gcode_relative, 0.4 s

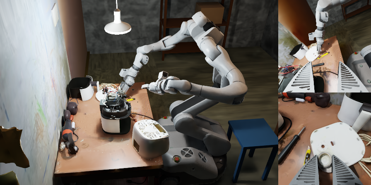R 540 -159 34, 54 19 -82, 34 -94 1, 44. L 353 137 265, 27 -77 -58, -91 1 -42, 83. Camera 583 1626 1269, -9 -82 -56, -99 11 0

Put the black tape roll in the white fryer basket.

T1 G91 G1 X-1.1 Y1.8 Z-0.4 A0.3 B0.0 C0.2 S37.3
T2 G91 G1 X0.0 Y0.0 Z0.0 A0.0 B0.0 C0.0 S85.0
